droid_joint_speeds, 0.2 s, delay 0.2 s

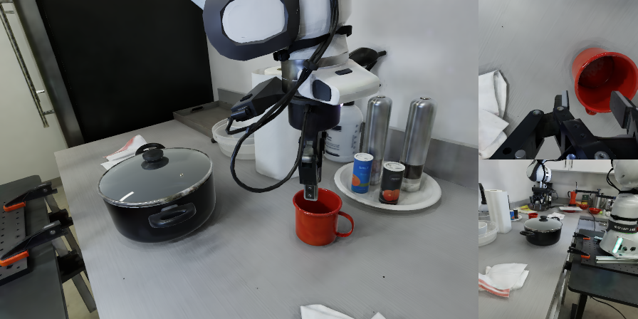R joints -32 42 -4 -89 6 134 19, 586 -407 136, 6 2 -100, 85 53 6, 49. Camera 262 -668 396, 50 74 -44, 80 -59 -9

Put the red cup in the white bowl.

[0.01, -0.01, -0.01, -0.03, -0.01, 0.03, -0.01, 0.45]
